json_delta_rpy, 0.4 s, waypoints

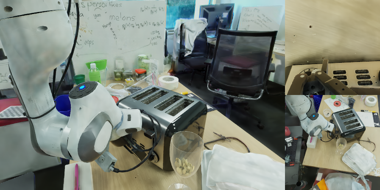R 524 156 31, 42 14 -90, -22 97 5, 88. Camera 316 -277 504, 44 77 -45, 86 -51 -3

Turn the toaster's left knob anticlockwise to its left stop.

{"arm": {"position": {"x": -1.7, "y": 6.0, "z": 14.1}, "rotation": {"roll": 0.4, "pitch": 0.0, "yaw": 0.2}}}
